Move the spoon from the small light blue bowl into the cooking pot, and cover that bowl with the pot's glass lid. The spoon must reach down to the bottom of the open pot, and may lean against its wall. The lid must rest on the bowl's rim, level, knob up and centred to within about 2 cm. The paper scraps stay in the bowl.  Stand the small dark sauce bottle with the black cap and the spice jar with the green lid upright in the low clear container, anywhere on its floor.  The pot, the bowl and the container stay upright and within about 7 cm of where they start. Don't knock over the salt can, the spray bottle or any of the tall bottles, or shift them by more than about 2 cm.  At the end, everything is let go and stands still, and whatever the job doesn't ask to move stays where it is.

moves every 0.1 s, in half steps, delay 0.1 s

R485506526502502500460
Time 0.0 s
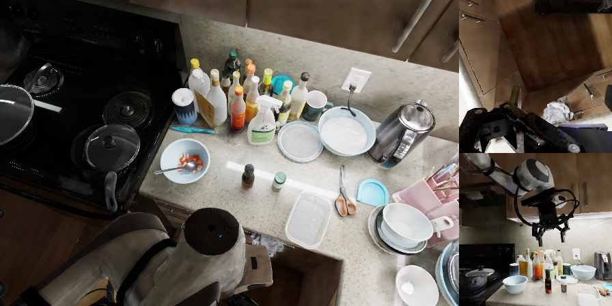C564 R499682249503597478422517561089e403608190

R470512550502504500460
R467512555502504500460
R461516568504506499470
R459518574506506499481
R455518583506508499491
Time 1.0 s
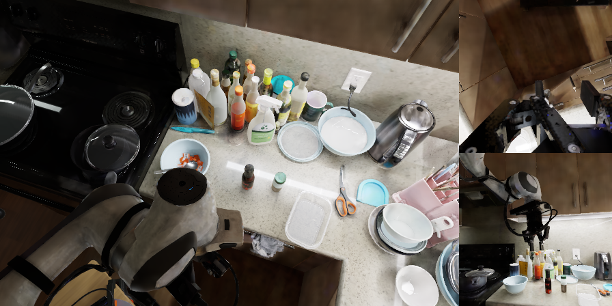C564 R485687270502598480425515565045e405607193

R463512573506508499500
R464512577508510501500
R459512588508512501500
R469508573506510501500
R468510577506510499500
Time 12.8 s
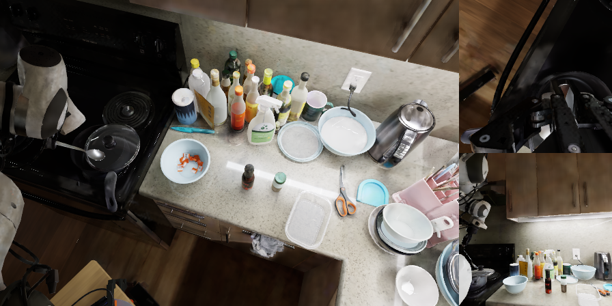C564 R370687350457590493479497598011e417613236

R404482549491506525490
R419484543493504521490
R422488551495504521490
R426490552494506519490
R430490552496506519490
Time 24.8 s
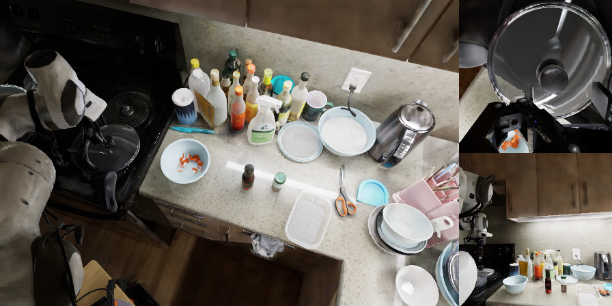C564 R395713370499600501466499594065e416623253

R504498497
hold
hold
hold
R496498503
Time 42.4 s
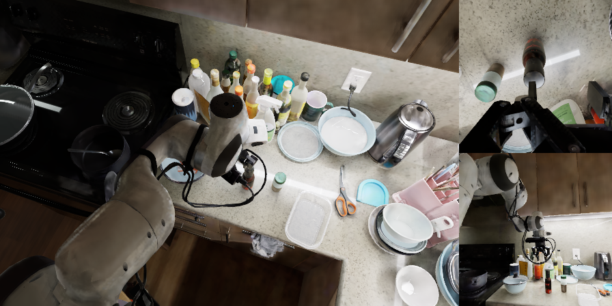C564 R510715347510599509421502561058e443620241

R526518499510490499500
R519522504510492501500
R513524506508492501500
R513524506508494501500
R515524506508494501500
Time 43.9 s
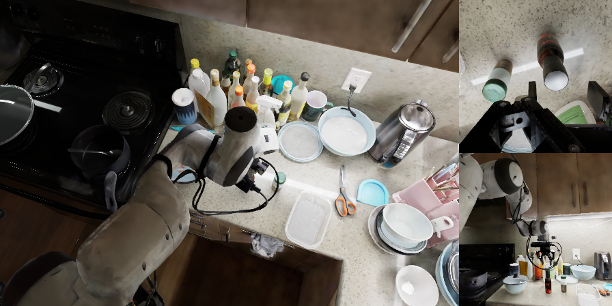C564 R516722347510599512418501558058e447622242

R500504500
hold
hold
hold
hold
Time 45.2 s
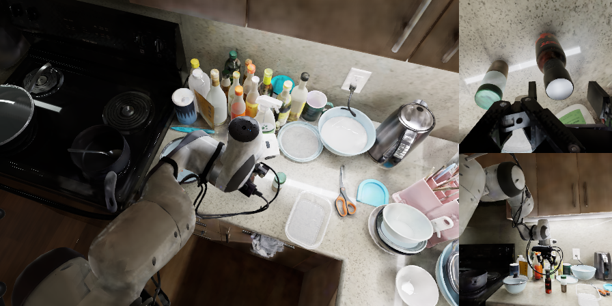C564 R517729347509599514418499557058e449624244

R507522509
R507518509
R509518509
R510520511
R510522511
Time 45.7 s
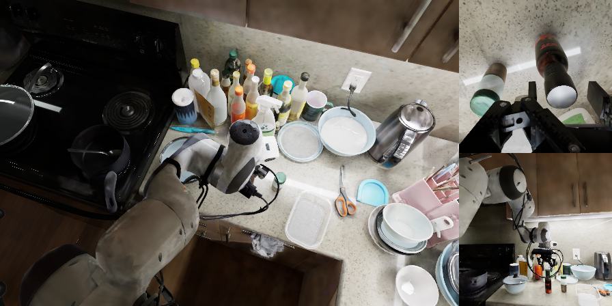C564 R517733348509599515418499557058e450626246

R510520511
R510514511
R509508509
R509504509
R509502509
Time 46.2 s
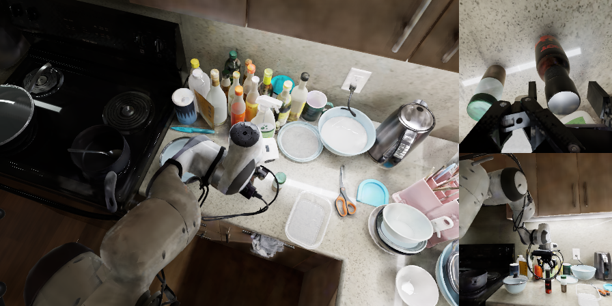C564 R517736348508599515418499557058e451627247

R507502509
R507502509
R507504507
R506502503
R504502499
hold
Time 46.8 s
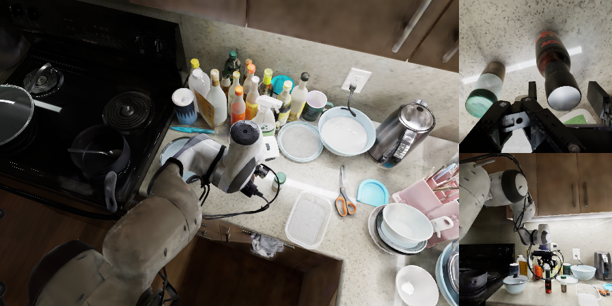C564 R518736350509598515417499556058e451628247

hold
R497498496
R497498496
R497498496
R497498496
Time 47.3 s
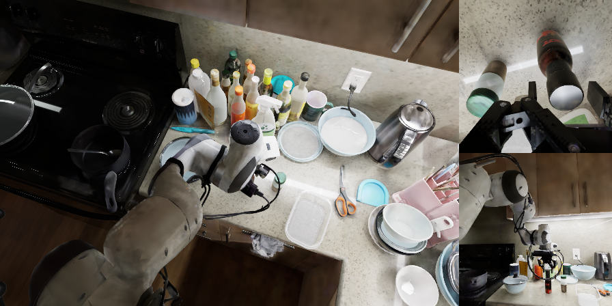C564 R519736350510598515417500556058e451628248

R496498497
R496498497
R496498497
R497498496
R497498496
R498498498
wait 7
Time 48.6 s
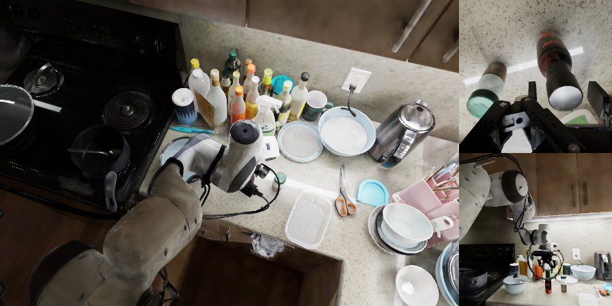C564 R518736350509599514418500557058e451628248

hold
R500500498500500500460
R500502498500500500460
R500502498500500500460
R500502498500500500460
R500502498500500500465
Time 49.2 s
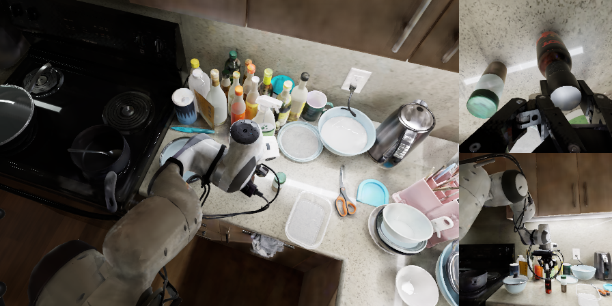C564 R518736350509599514418500557034e451628248

R500502498500500500466
R500502498500500500466
R500480498
R501460496
R513432480
R526406464
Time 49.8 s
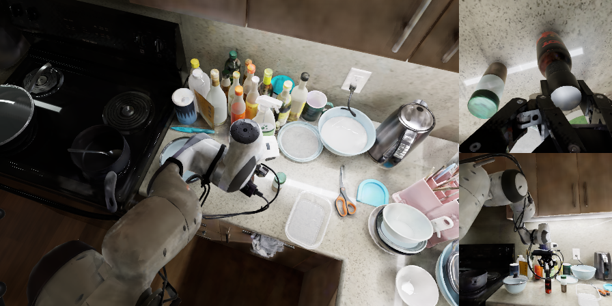C564 R518735349509599513418500557034e451627247

R546396439
R560394421
R564412419
R560432423
R554448436504496503490
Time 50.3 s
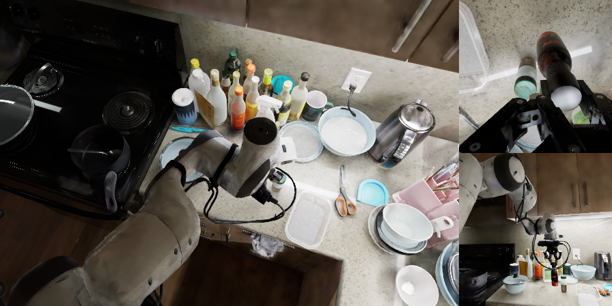C564 R528719337511599512419502558034e449621239

R558458450504496503490
R565462461504494503490
R570464468506494503490
R582464481506494503490
R591466490506494501490
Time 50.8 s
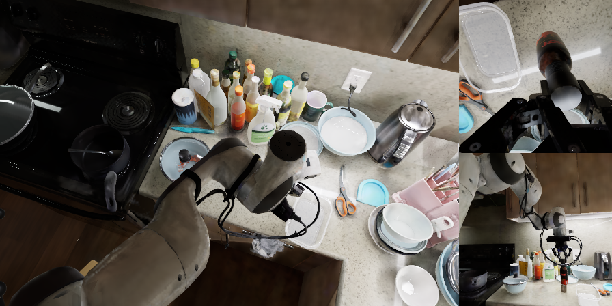C564 R540712325511599511419502559034e450620235

R597470499506494501490
R602480507506494503490
R606490510506494503490
R607496512506494503490
R601508515506494503490
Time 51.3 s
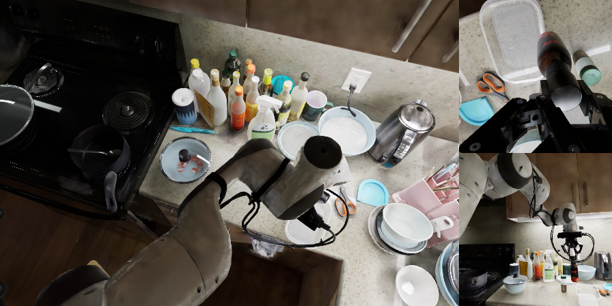C564 R555708319511599511419503559034e456624235

R589516518508494503490
R578518522508494503490
R565516522508494501490
R548508524506494501490
R537508523506494501490
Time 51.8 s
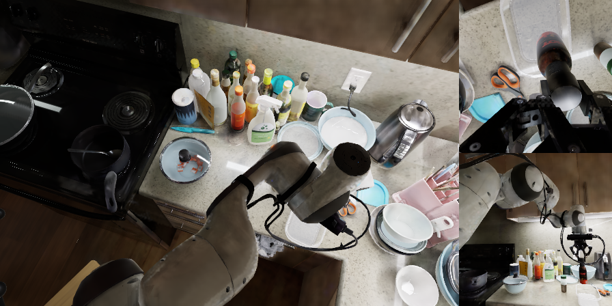C564 R568712318511599511419502559034e465632238

R531508522506494501490
R529510518506494501490
R528510516506494501490
R526512515506494501490
R526510515508494501490
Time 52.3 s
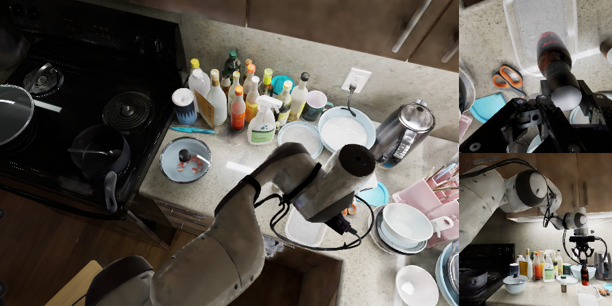C564 R571715318510599511419502559034e468635240

R526510515508494501490
R524504515508494501490
R522500517508494499490
R519496520508494499490
R517494520508494499490
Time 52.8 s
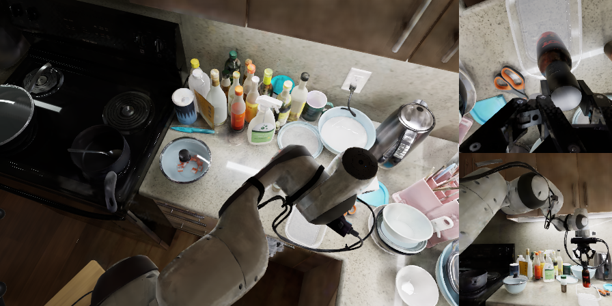C564 R572717318510599511419502559034e469637240

R517494520508494499490
R517496518508494499490
R514498516506496499490
R511500511
R509500507
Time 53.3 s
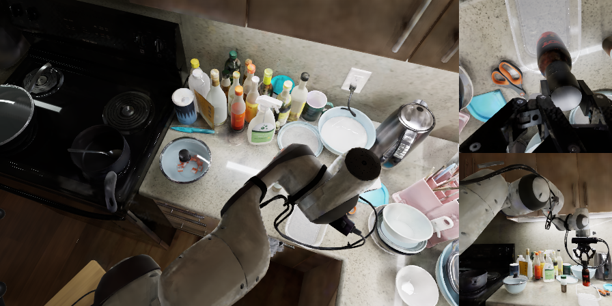C564 R573716319510599513418500557034e470638240

R504500503
hold
hold
hold
hold
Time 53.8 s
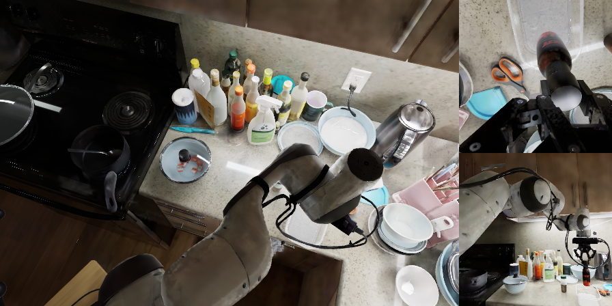C564 R574717320510599514418500557034e471639241

hold
R496500499
R496500499
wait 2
R497500496
R497500496
R497500496
hold
R496500499
R496500499
R496528499
R496552499
R498554498
R502558500
R506554503
R509550505
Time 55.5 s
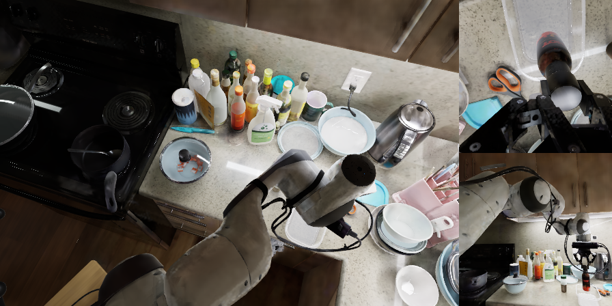C564 R573724319509599513418500557034e471639241

R509546507
R509536507
R509528509
R509524509
R509524509
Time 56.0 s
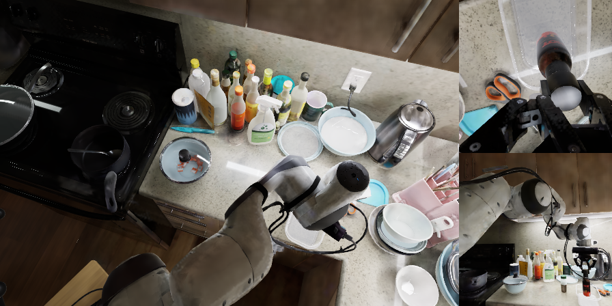C564 R573731319509599513418500557034e471640242

R509524509
R509526509
R509524509
R509520509
R509514509
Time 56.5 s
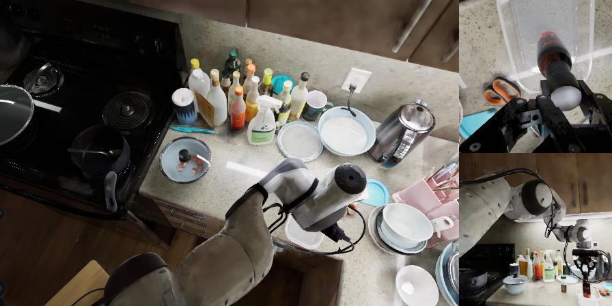C564 R573734318509599513418500557034e472641242

R509508509
R511506509
R511506509
R509506509
R507506507
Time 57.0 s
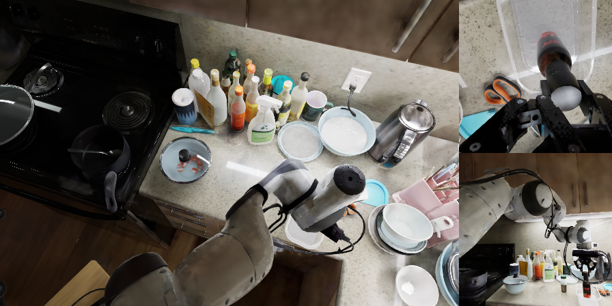C564 R573735319509599513418500558034e472641242

R505504505
R505502505
R503502504
R503502504
hold
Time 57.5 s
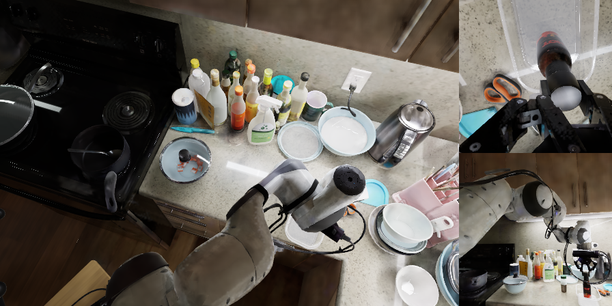C564 R574735319510599514418500557034e472642242

hold
hold
hold
hold
hold
R498502498500500502527
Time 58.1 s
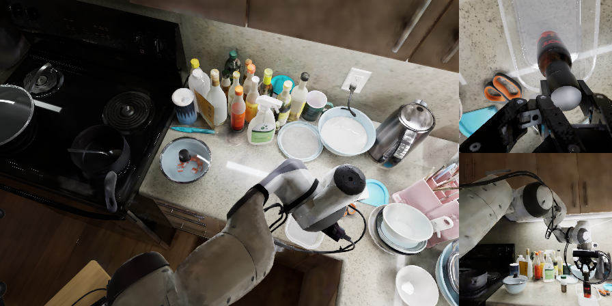C564 R574735320510598514418500557034e473642242

R498502498500500502527
R498502498500500502527
R498500498500500500518
R500498498500500500509
R500496498
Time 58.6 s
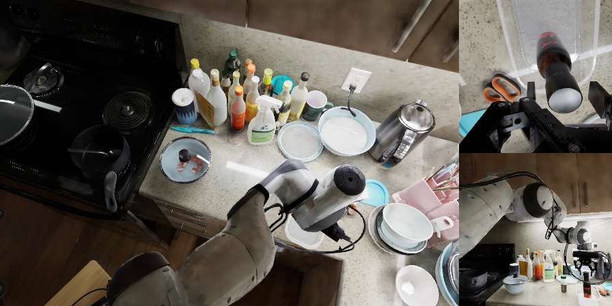C564 R574736320510598514418500557060e473642242

R500496498
hold
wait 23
R498476498500500500506
R496452499500500500506
R472430514
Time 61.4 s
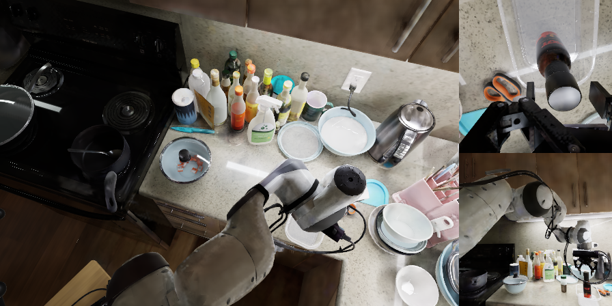C564 R574734320510598515418500557067e471641242

R451416529
R431436543
R420460551
R416484554
R420506551496506501500
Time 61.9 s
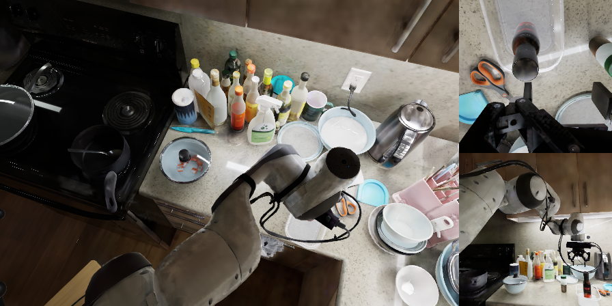C564 R563721328509598516416499555067e466635242

R426516550496506499500
R432522549498506498500
R446528548499506496500
R457532544499506494500
R471532536499506494500
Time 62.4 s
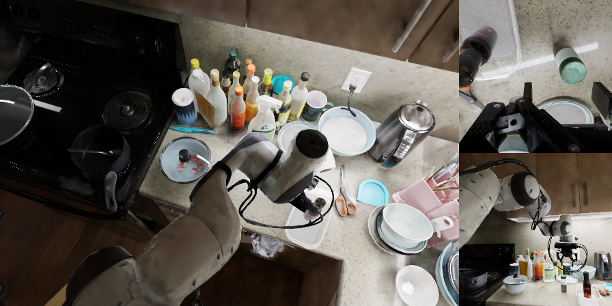C564 R548725337507599514416498554067e461633245

R480528531499508494500
R493518521501508494500
R502520518501506494500
R508522517501506494500
R510524517501506494500
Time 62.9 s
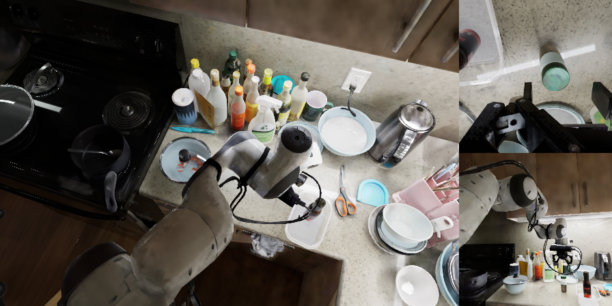C564 R543729340507599514416498555067e460633246

R511526519501506494500
R511528521501506494500
R513530522501506496500
R513530522501506496500
R515524522503506494500
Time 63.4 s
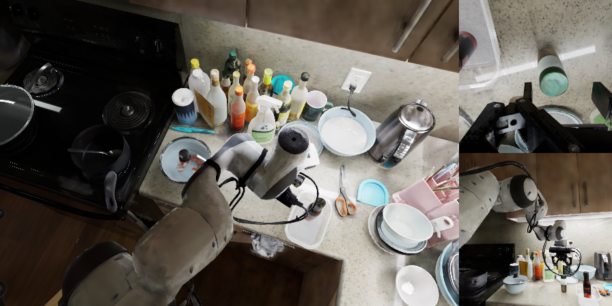C564 R542732340507599513416498554067e460633247

R515518522503506494500
R515512520503506494500
R515510518501506496500
R514510516501506496500
R514510516501506496500
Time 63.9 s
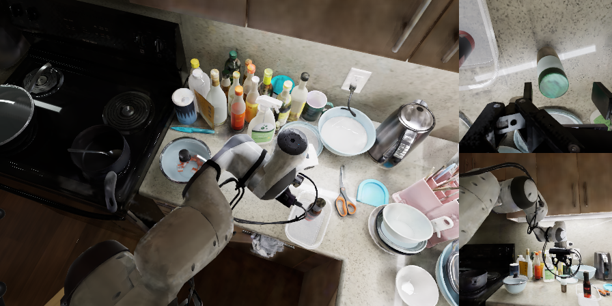C564 R542733341507599514416498555067e460634247

R514508516501506496500
R514506512
R511502509
R511500505
R508498501
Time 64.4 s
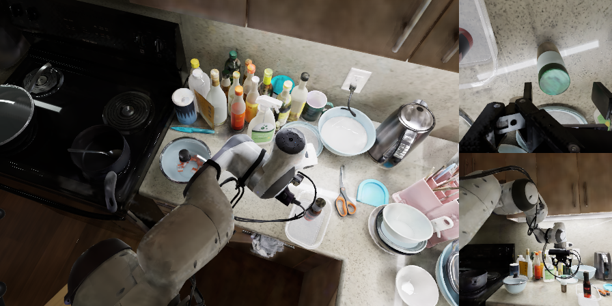C564 R544735343509599514418499557067e461635248

R504498497
hold
R497500496
R496500497
R496500497
R496500497
R496500497
R497500496
R497500496
R497500496
R496500497
R496500497
R496500497
R496500497
R496500497
R498498498
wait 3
R500518502
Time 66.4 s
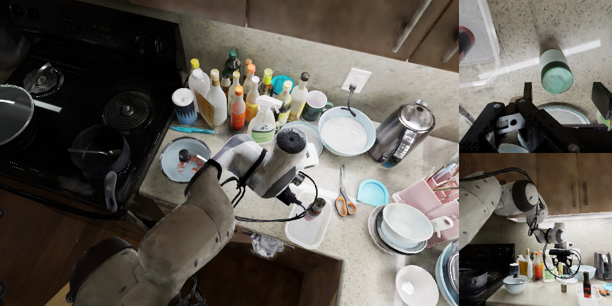C564 R544735343509599514418500557067e461636249

R503536506
R505540507
R510546511
R512546515
R517542518
R519538520503500496500
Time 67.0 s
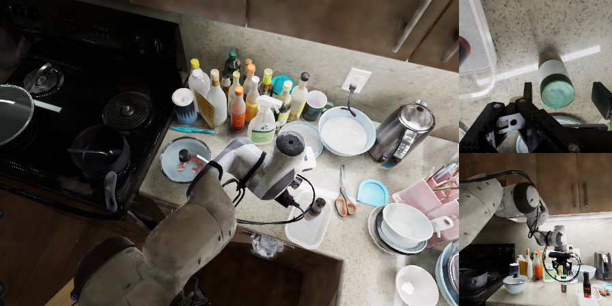C564 R543741342507599512418499557067e462638250

R519528522505500495500
R521524521505500493500
R521522521505500493500
R521524521505500495500
R521528521503500496500
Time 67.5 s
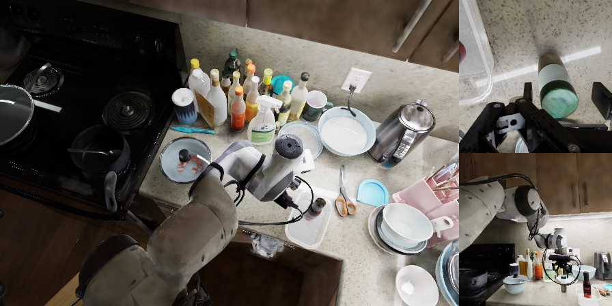C564 R543745343508599512418499557067e463640251

R523524521503500496500
R523518521505500495500
R523512519505500493500
R521510519505500493500
R520508517505500495500
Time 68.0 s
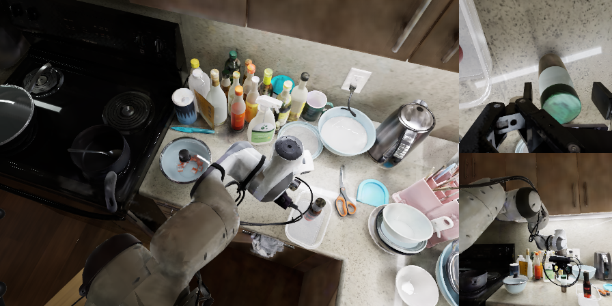C564 R543747343507599512418499557067e464641252

R518508518503500496500
R516508514
R513508510
R509504507
R504502503
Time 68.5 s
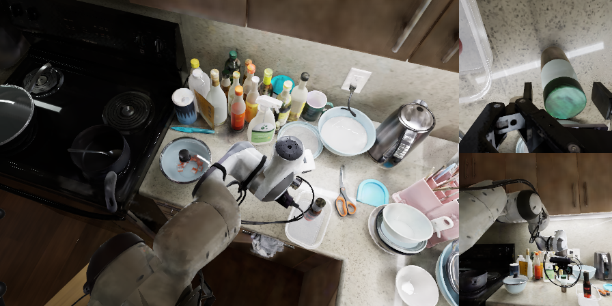C564 R546748345509599514418500557067e464643252

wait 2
R498496498
R497498496
R497498496
R497498496
R496498497
R496498497
R496498497
R496498497
R497498496
R497498496
R497498496
R497498496
R497498496
R497498496
R497500496500500500460
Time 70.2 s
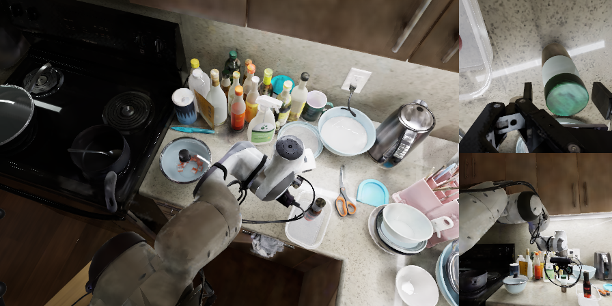C564 R546748346510599514418500557067e465643253

R496500497500500500460
R496500497500500500460
R497500496500500500460
R498500498500500500460
R500500498500500500460
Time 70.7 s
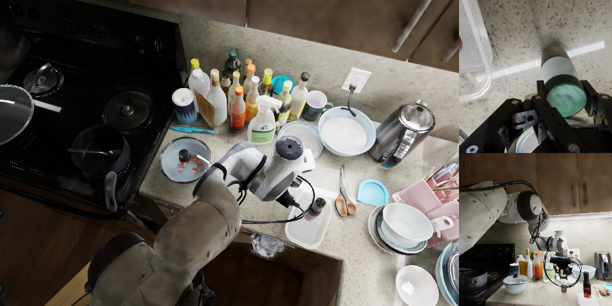C564 R546748345510599514418500557041e464643253

R500500500500500500460
R500500500500500500460
hold
R502478500
R502454498
R505422477
R508398455
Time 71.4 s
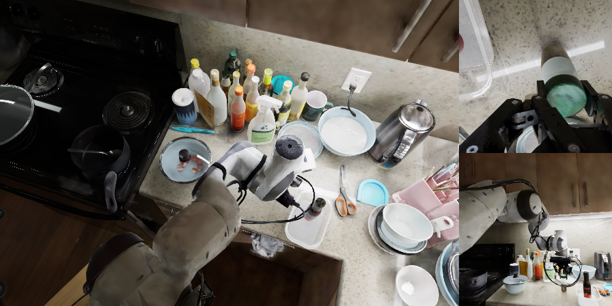C564 R546745345510599514418500557041e463640251

R516388421
R518390395
R517412389
R514434395
R510450406503494504490
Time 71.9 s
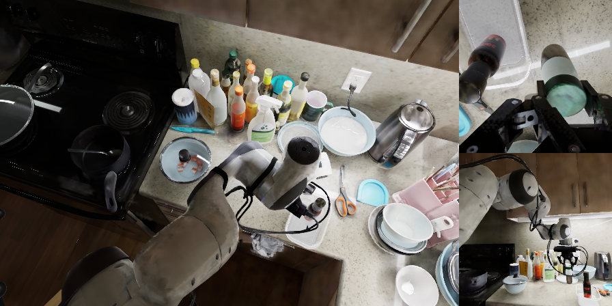C564 R551727330512599512419502559041e460631243

R500468439504494503490
R507478445505494505490
R517480443504494503490
R528480434504494503490
R523484448504494503490
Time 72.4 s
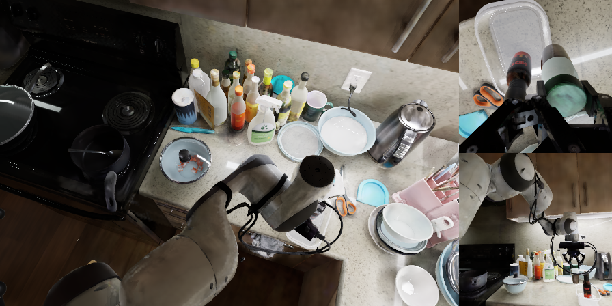C564 R555722315512599512419503559041e458625236

R528492456506494503490
R528502466506494503490
R531506472506494503490
R531508478506494503490
R525504493506494503490
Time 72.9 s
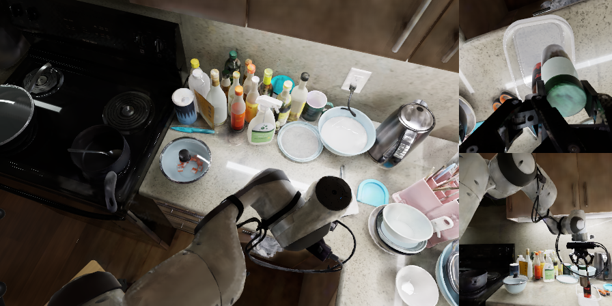C564 R561722304511599511419502559041e458623232

R523510503506494501490
R520518512506494501490
R518522516506494501490
R520522517506494501490
R524520517508496501490
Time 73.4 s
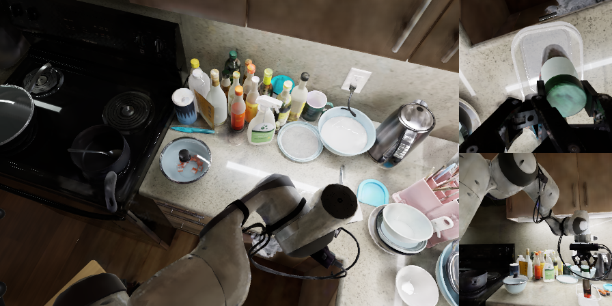C564 R562725301510599510419502559041e460624232

R529518518508496499490
R531518518510496499490
R531514520510494499490
R529508522510494499490
R527504523510494497490
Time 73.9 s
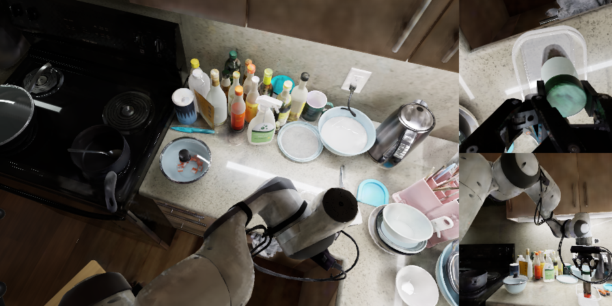C564 R563728300509599510419501559041e461625232

R526500525510496497490
R526498527508496497490
R524500525508496497490
R521500521508496499490
R516502516506496499490
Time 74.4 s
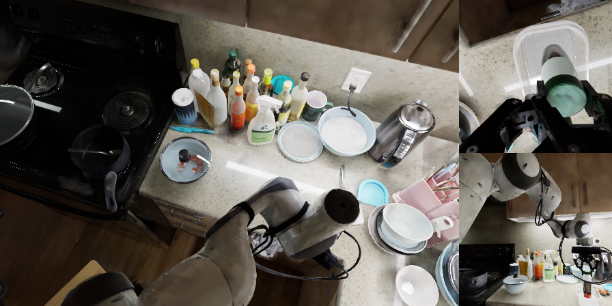C564 R564728301510599512418501558041e462626232

R509502509
R505500505
hold
R496498503
R496498501
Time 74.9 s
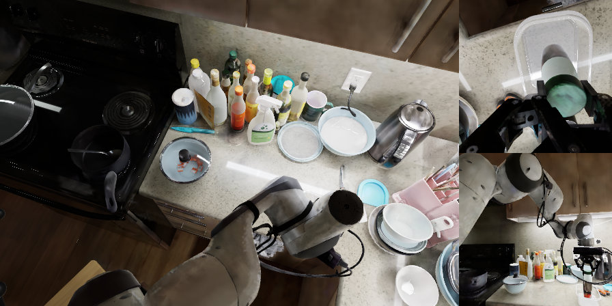C564 R567729303510598514418500557041e463627233

R496498499
R496498497
R496498497
R496498497
R496498497
R496498497
R496498497
R496498497
R496498497
R496498497
R496500497
R496500497
R496500497
R496500497
R498500498
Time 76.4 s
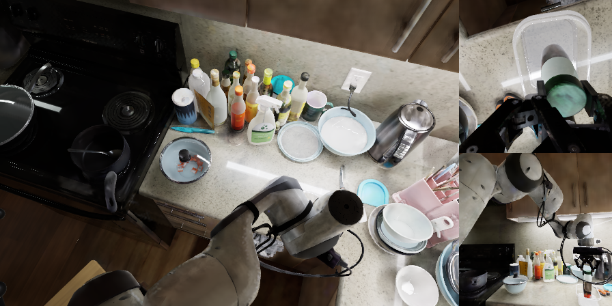C564 R566728303510598515418500557041e463627233

hold
hold
hold
R500530500
R500554500
R502558502
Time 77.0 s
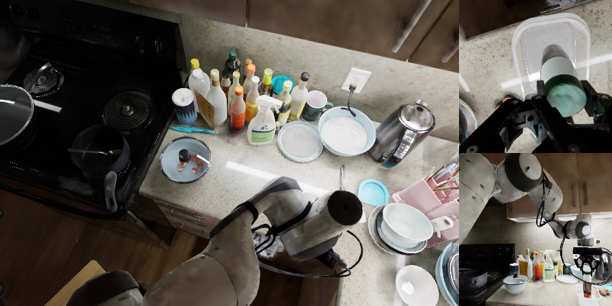C564 R565729302509599514418499557041e463627233

R509564507
R513562510
R514558512
R514552512
R513540510
